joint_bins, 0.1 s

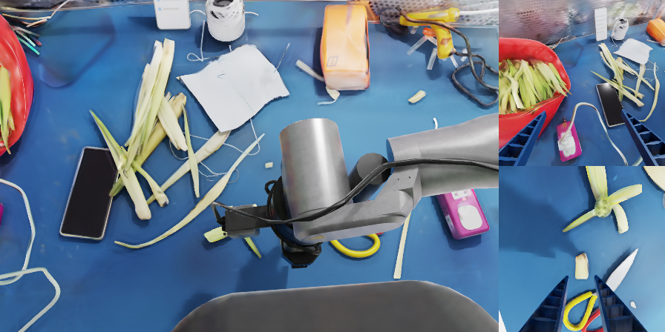R joints -86 -50 86 -120 102 -75 92, 278 -83 55, 0 0 -100, 100 1 0, 33. L joints 17 50 54 -122 -86 -78 -67, 334 413 245, 74 -31 -60, -37 -93 3, 101. Camera 134 3 779, 35 -3 -94, -7 -100 0

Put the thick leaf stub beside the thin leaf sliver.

130 129 130 129 131 130 128 87 128 128 128 128 128 128 128 255
